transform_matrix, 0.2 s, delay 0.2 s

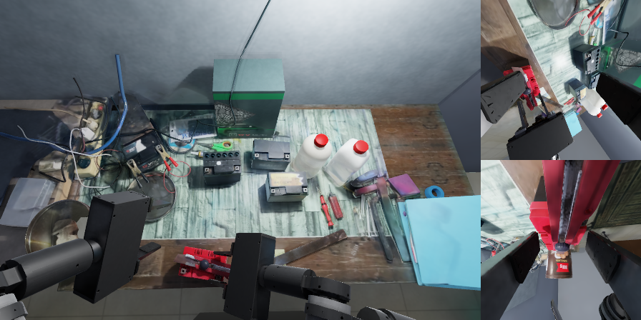R 412 121 115, 11 63 -77, -98 17 0, 55. L 494 242 233, 37 -31 -88, 86 -24 45, 86. Camera 403 74 773, 41 -1 -91, -1 -100 1
right matrix: -0.132 -0.985 0.114 0.412 -0.754 0.174 0.634 0.121 -0.644 -0.002 -0.765 0.115; gripper: 0.055
left matrix: 0.346 0.861 0.372 0.494 0.921 -0.237 -0.309 0.242 -0.178 0.449 -0.875 0.233; gripper: 0.086

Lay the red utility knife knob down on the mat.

right matrix: -0.137 -0.985 0.109 0.410 -0.750 0.175 0.638 0.119 -0.647 0.006 -0.762 0.139; gripper: 0.054
left matrix: 0.346 0.865 0.364 0.492 0.920 -0.237 -0.311 0.239 -0.182 0.443 -0.878 0.231
